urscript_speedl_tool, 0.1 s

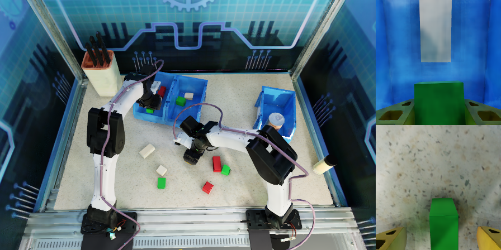R 27 902 392, -21 97 10, 44 0 90, 58. L -159 842 604, 6 96 26, 97 0 -23, 31. Camera 918, 0 86 51, 100 -1 0

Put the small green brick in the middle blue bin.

speedl(in_tool([0.000, 0.001, 0.003, 0.00, 0.00, 0.00]), a=5) # right
rq_move(215) # right
speedl(in_tool([-0.020, 0.001, 0.050, -0.01, -0.03, 0.00]), a=5) # left
rq_move(255) # left
